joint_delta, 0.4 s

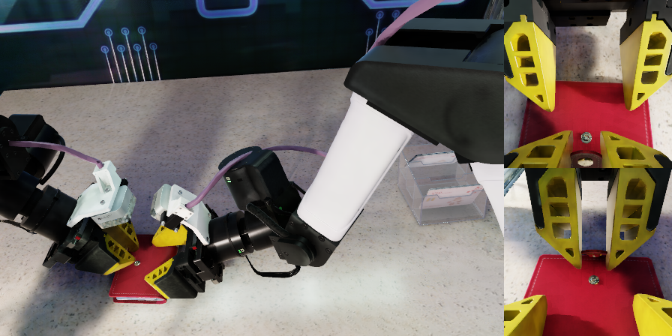R joints 50 122 48 47 -34 -17, 232 119 28, 3 93 -37, 100 -4 0, 60. L joints -7 95 44 -36 45 85, 238 157 42, -5 -70 -72, -100 7 0, 21. Camera -125 -4 495, 75 -3 -66, -7 -100 -4

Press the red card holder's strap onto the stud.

R505504503481514506501 L497510495508499496498
